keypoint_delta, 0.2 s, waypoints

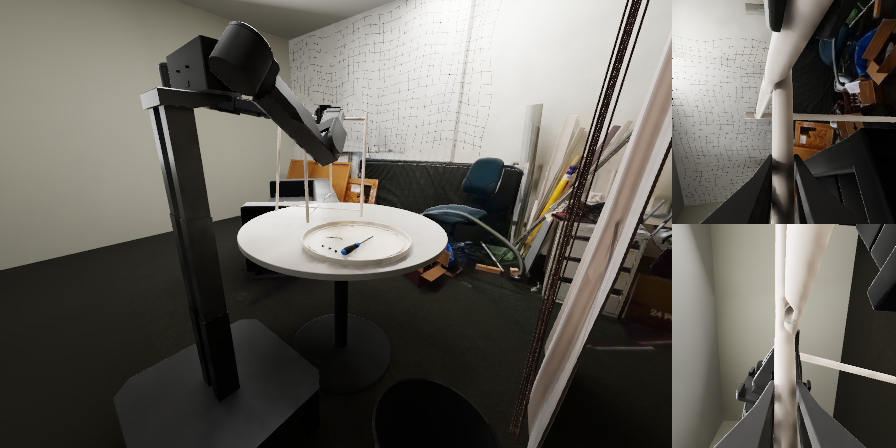R -100 -104 1369, -59 -3 80, 1 100 5, 16. L -156 -101 1447, 72 16 67, -5 98 -19, 16. Camera 409, 0 31 95, 100 0 0

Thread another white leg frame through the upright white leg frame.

R505518497502524503502492500 L498506499501477504499507497
